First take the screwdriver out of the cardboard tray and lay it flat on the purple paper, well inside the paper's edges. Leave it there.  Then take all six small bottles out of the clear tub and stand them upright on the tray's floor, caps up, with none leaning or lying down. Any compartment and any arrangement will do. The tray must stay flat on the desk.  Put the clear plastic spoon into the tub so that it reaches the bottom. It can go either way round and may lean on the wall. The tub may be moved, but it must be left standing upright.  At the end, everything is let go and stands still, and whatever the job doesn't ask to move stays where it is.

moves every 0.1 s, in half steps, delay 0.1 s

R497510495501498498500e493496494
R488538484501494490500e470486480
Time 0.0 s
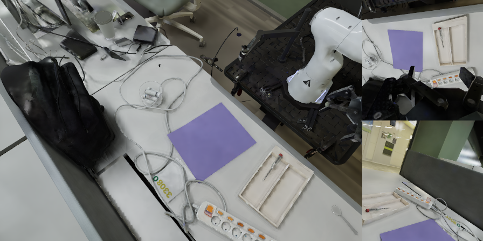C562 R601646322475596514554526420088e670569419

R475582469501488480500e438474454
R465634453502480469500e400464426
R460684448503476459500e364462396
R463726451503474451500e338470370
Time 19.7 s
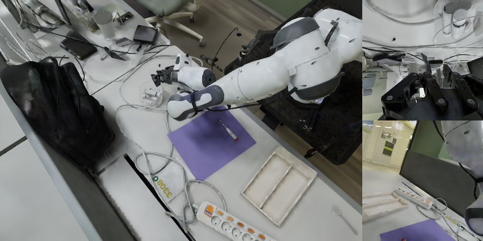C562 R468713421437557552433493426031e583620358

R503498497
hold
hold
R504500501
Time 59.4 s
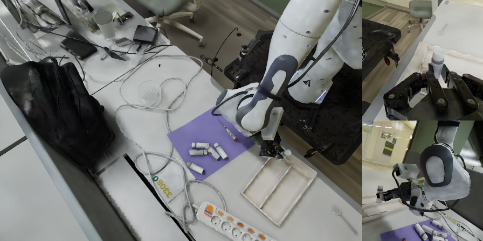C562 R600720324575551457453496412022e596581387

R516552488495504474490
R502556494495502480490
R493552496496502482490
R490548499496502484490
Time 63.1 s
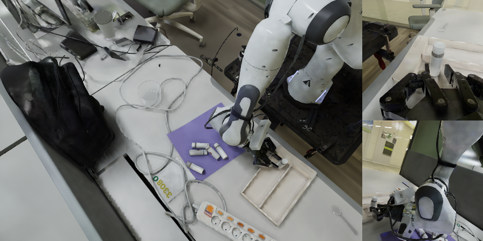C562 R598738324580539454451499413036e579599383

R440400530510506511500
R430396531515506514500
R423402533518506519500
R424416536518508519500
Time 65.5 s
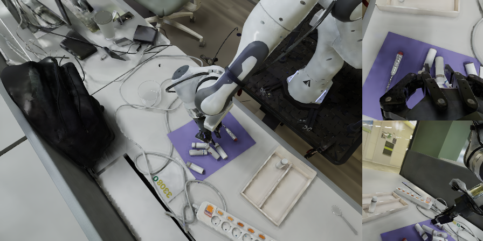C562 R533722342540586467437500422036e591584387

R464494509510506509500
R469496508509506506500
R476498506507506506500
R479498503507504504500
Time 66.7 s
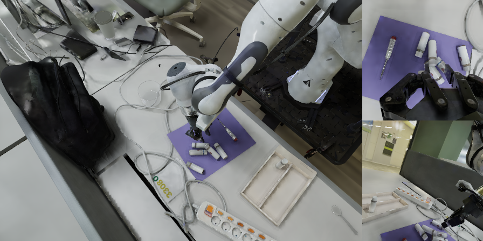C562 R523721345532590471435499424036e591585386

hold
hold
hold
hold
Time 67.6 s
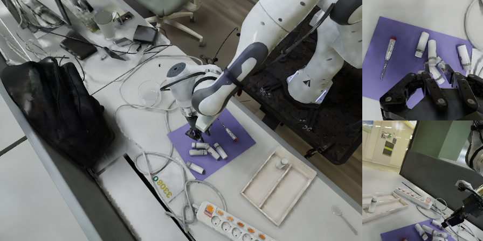C562 R524722344532591472434500425036e590586385

R539574463
R535568468
R529556475496504499500
R522538481494506498500
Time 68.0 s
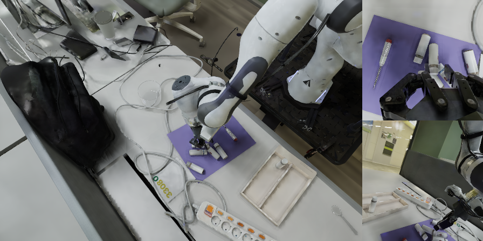C562 R528732340533591475436502423036e588589382

R516526486494506498500
R514520487494506500500
R512518487494504500500
R514518487494504500500
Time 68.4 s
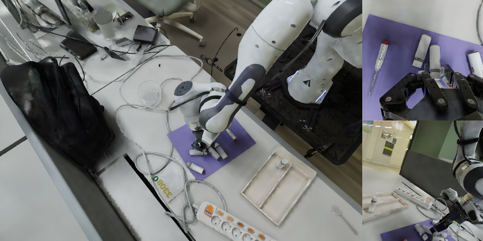C562 R529736339532591475435502424036e587591381

R514518487494502500500
R514516487494502500500
R514516487494502500500
R513512489494502500500
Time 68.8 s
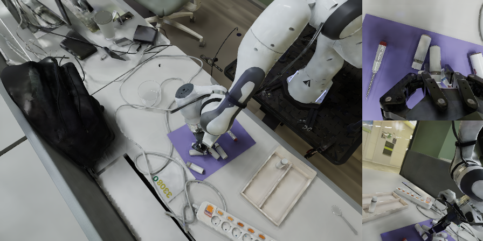C562 R530738338532591475435502424036e586592381

R511510490494502500500
R510508492494502500500
R508504492494502500500
R508502492494502500500
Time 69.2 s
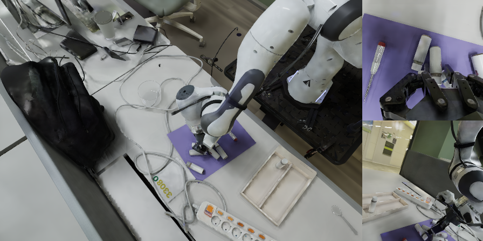C562 R530739338532591475435502424036e586593380

R508502492494502500500
R508502492494502500500
R508502494494502500500
R507502498496500499464
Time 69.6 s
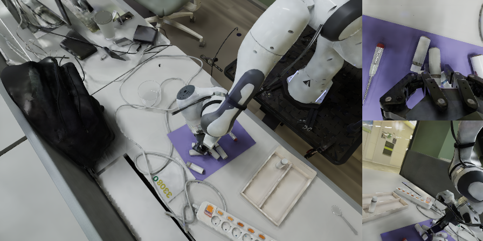C562 R531740337532591473434501425036e586593380

R504500501498500499464
R502498501498500499467
R500498500498500499476
R500498500500500500478
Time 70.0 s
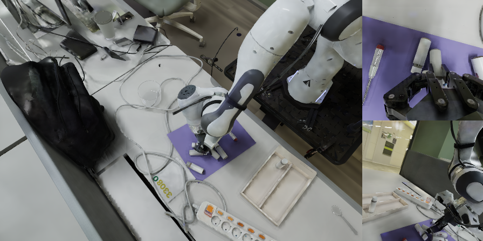C562 R532740337532590472434500425022e586593380

R499498502500500500478
R499498502500500500478
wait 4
R503482497
R508466494
R508434494
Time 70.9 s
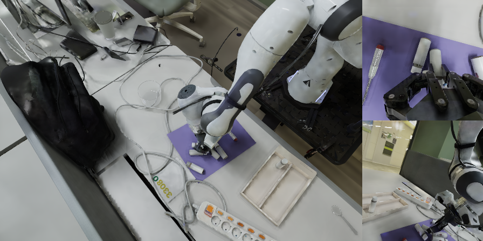C562 R531739336532590472434500425022e587592381

R507404498
R512414501
R515436506
R517464513505500495490
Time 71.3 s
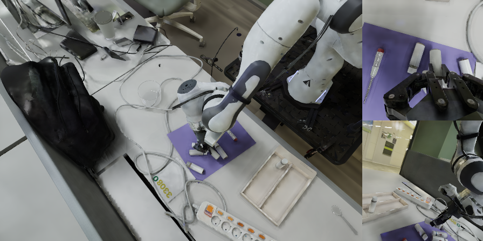C562 R530729334530590469434496425022e590588382

R518486517508500494490
R516494517508500494490
R513494514508500494490
R508492510505500495490
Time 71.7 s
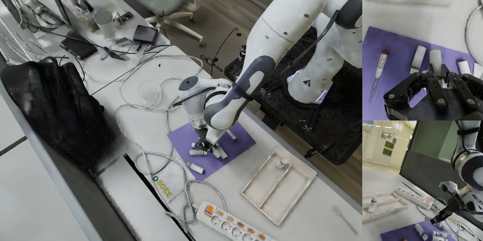C562 R532728335531590470434498425022e592586383

R505492505
R502492501
R501496498
hold
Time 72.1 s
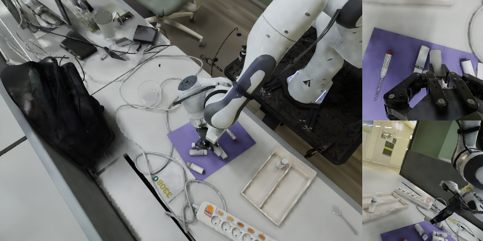C562 R532727336532590472434500425022e592586383

hold
hold
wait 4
R518492480507498512490
R537482460516496525490
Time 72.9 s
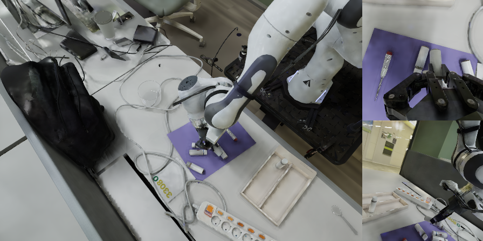C562 R533727336532591472434501425022e594585382

R540480457518496525490
R553470448520494532490
R557464449521494537490
R542468466518498532490
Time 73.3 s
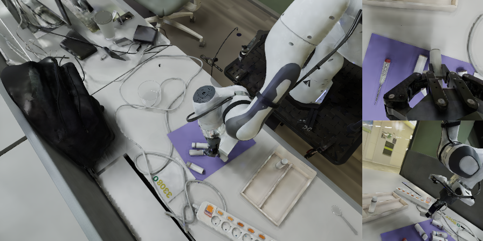C562 R539725328521596484437500422022e601581378

R548468461518498534490
R548468459519498536490
R540474465517498531490
R549476455516496533490
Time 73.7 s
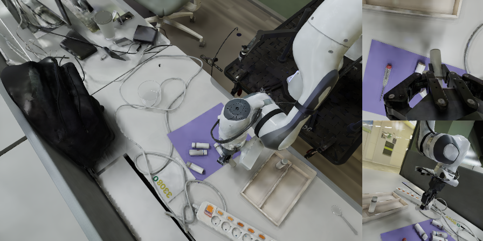C562 R547721321506600496439500421022e611577375

R551478449516496533490
R543482454515496531490
R550484443513496530490
R551488439512496532490
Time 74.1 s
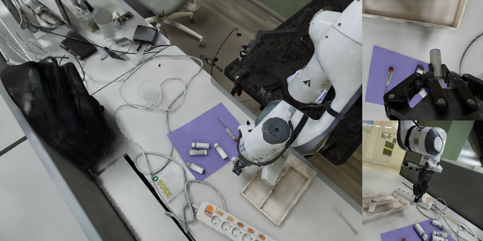C562 R555719314491599506441500419022e619575372

R549490441513496530490
R556494436515496529490
R557498434517496529490
R551498433517496529490
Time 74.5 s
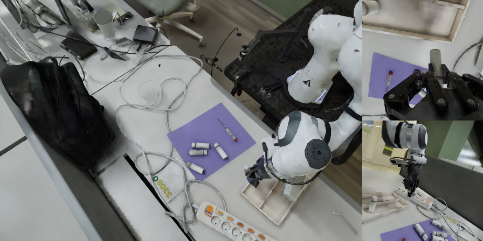C562 R565717306476596514444497418022e626575368

R549502424519494530490e554530436
R548506420521494530490e557540424
R546510419521494530490
R547512415522494533490
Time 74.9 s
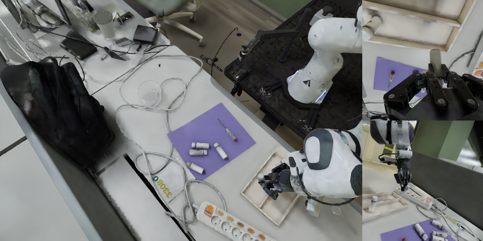C562 R575716297462590522446498416022e634577363

R546514413522494533490
R543514414520494532490
R543532416520494532490
R544552419522492533490
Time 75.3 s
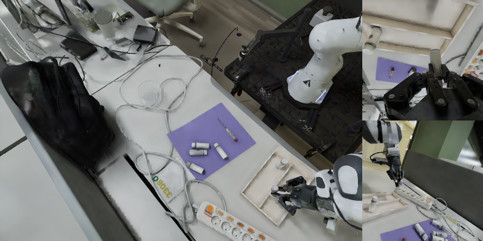C562 R584716288448580530448498415022e642584353

R535556431519494528490
R520572447515494521490
R506576462510496515490
R496574474508496510490
